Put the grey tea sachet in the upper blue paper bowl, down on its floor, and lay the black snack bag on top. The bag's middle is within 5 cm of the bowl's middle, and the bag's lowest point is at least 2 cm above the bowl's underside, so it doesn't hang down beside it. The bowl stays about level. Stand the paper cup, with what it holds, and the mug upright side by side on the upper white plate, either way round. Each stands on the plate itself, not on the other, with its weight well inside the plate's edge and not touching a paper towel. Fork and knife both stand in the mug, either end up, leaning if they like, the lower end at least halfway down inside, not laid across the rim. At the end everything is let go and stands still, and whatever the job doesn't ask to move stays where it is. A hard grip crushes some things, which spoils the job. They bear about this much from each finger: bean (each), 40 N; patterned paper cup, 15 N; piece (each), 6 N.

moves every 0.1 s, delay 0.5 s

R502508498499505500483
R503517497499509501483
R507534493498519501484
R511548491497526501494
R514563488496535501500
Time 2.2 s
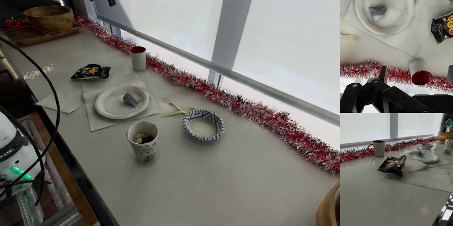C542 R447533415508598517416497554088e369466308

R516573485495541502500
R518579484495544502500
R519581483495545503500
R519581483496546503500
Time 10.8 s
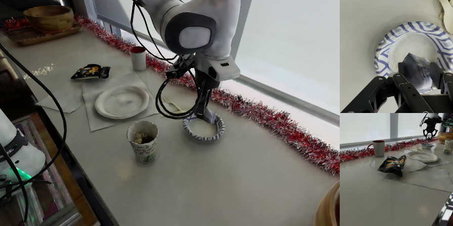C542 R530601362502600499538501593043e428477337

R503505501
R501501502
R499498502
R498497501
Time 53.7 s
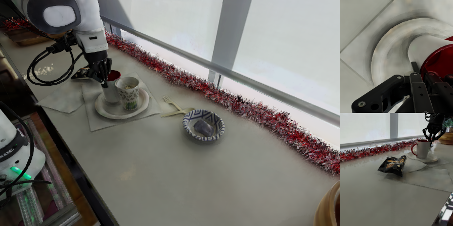C542 R440598394500600506528494596006e374464320

R498505500
R498505500
R498504499
R498504498
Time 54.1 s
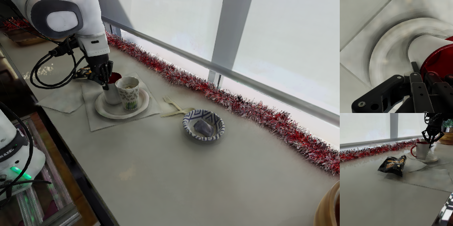C542 R440600395500600506528494596006e376464322

R498503497
R498503497
R498503497
R498503497
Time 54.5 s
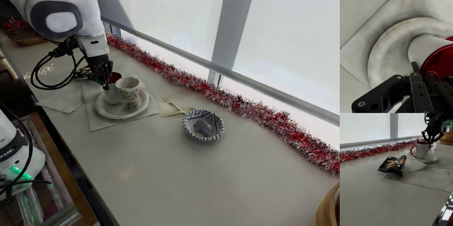C542 R441600395502600507528493596006e376464322

R498503497
R498503497499500500526
R498503497499500500526
R498503497499500500524
R499501498499501500515
R500500499500501500507
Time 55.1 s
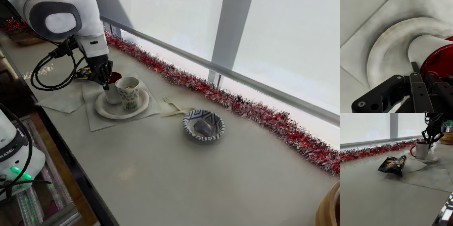C542 R441600395502600507528492596006e376464322

R501499500
hold
hold
hold
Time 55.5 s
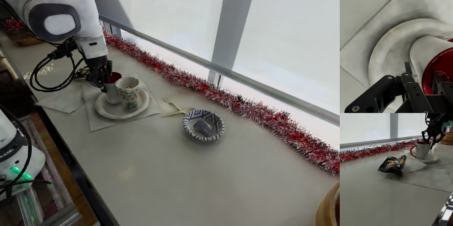C542 R440601394502600507527493596028e376464322

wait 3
R500488501
R500477501
R506456499500499500500
R510440497499498501500
R533438490498492500500
R555444482496486499500
R575467475495481499500
R587489472493478499500
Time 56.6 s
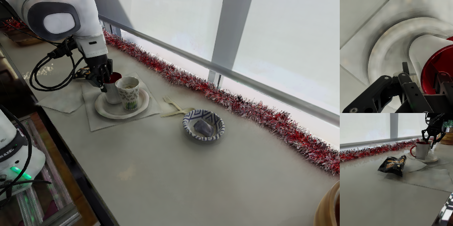C542 R441598395503600507528492596032e373464320

R589516473492477500500
R589535476491477501500
R586550481492478500500
R584558484493479499500
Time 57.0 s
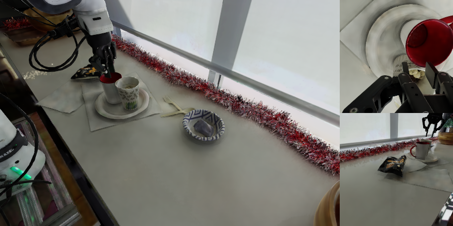C542 R450582394504600509522491597032e369465316

R573558487494481499500
R563555489494483499500
R549544492495487499500
R538534494495489499500
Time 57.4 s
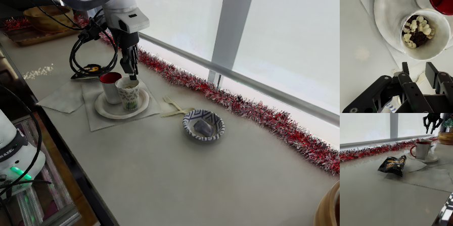C542 R474582386506600507502493600032e382464322

R525521496496492500500
R516511497497494500500
R511505497498495500500
R508502496498496499500
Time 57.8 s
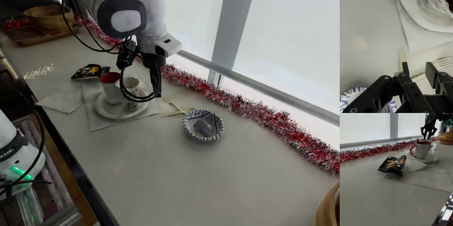C542 R493597382506600504487497599032e402465334

R506503496498496500500
R505503495498496500500
R505504496498497500500
R504503496
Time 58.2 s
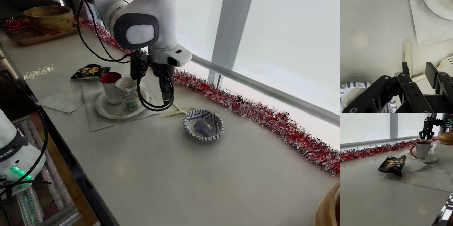C542 R499604382506600503483498598032e410468339

R502503498
hold
hold
hold
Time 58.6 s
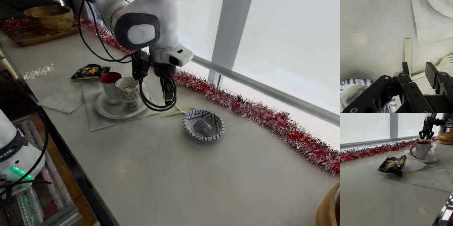C542 R500604382507600503480499598032e410468339

R499499501
R499499501
R498499500
R498499500
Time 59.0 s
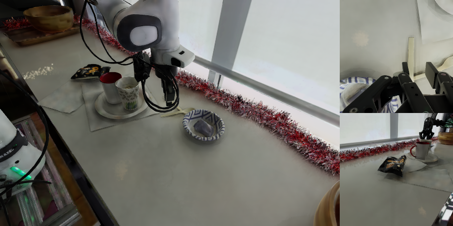C542 R501605381507600501479500598032e412469340

R498499500
R498499500
R498499500
R499510501
R499521501
R501533501
R503542502
R504541502
R504537503
R504528503
R504521504
R504513505
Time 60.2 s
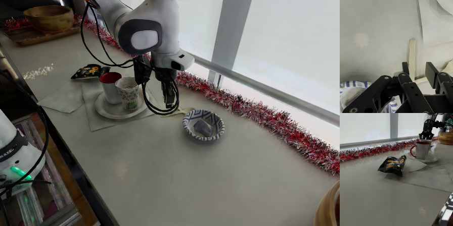C542 R501610381506600500479501598032e415471341

R504507505
R504504505
R504503505
R504503505
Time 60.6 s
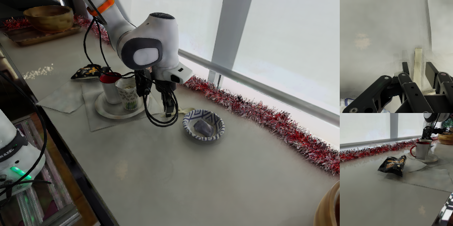C542 R501619380506600499478502598032e420474345

R503503505
R502503504
R501503503
R501502502
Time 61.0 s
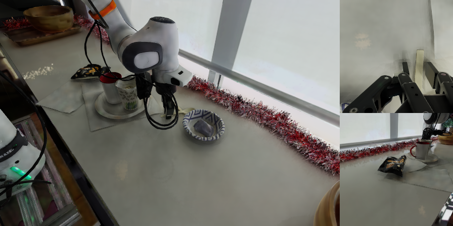C542 R501621380506600499478502598032e422475346

hold
hold
hold
hold
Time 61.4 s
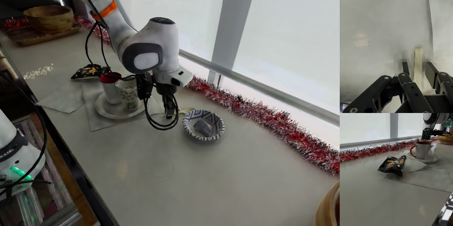C542 R502621381507600501479501598032e422475346

hold
R500500499500500500469
R500500499500500500469
R499500499500500500471
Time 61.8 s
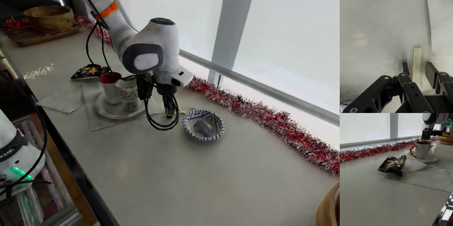C542 R502622382507600501479500598032e422475346

R498501500500500500481
R498501500500500500490
R498501500500500500490
R498501500500500500490
R498501499
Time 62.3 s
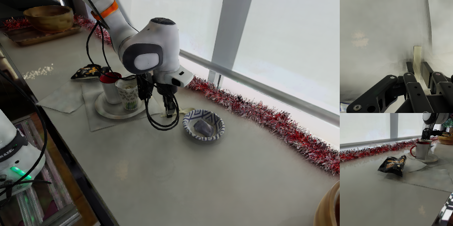C542 R502621381507600501479500598015e422475346

R498501499
R498501499
R498501499
R497489503
R497477506
R496457512
R495438515499501501490
R484420517498503506490
R474410516497506511490
R454408515495510521490
R439410514495514528490
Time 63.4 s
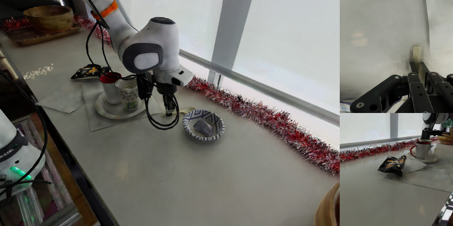C542 R502620383507600502478500598010e421475346

R426419516495517536490
R420426517495519540490
R418435518497519543490
R417441519498520545490
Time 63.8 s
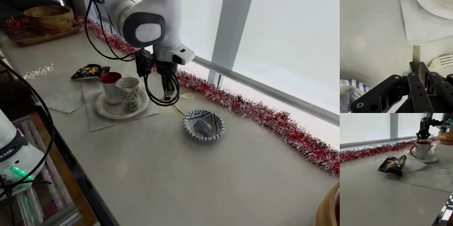C542 R497599389497600500481499598010e412469341

R419449518499520545490
R423456516500519545490
R434469512501517540490
R441480510501515536490
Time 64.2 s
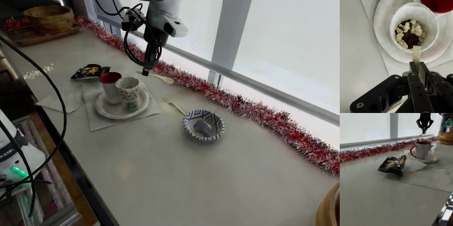C542 R473577395459591502497497600010e406467338

R454491505500512528490
R463496502499510522490
R477495498498506514490
R487492496497504508490
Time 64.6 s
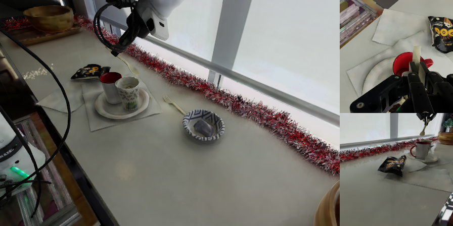C542 R450565401427567513514495599010e407467338

R494489494497502505490
R496487494497502503490
R497488494497502503490
R497488494497501503490
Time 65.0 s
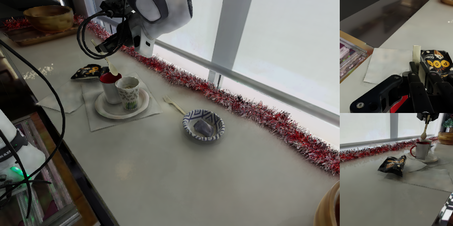C542 R437565405414545524525496597010e410468339

R497489495497501502490
R498492497497501501490
R498494499
R498497500
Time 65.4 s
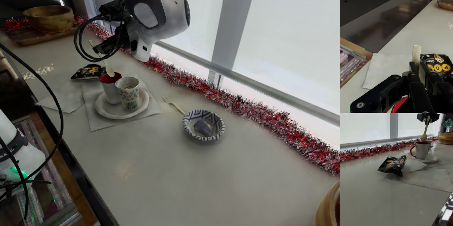C542 R435565405413542526527497596010e410468339

R498500500
R499502500
R499503499
R499503499
